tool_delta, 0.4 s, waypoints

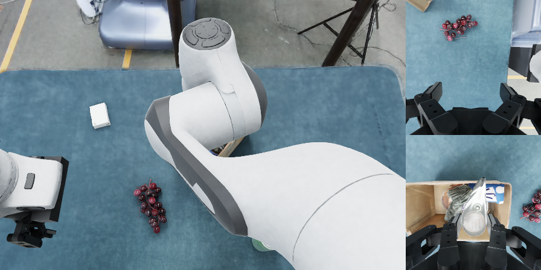R 7 652 298, 1 100 2, -64 2 -77, 37. L -281 566 94, 2 100 -1, 1 -1 -100, 85. Camera 885, 0 92 39, 100 0 0

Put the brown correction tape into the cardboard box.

R468464551498501504463
